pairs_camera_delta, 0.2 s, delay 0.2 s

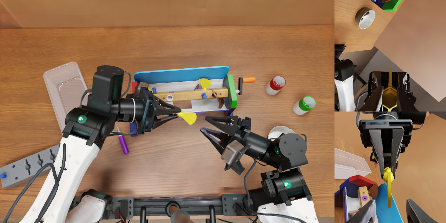R 102 36 610, -91 -39 12, 27 -80 -54, 34. L 16 2 622, 92 3 39, 25 -82 -52, 13. Camera 917, 1 -33 -94

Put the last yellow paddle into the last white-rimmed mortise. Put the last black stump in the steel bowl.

R: position x=-12 y=-4 z=+2 rotation rx=-0.1 ry=-0.5 rz=-1.4 grip=-1 | L: rotation rx=+0.2 ry=+0.0 rz=+0.1 grip=-13
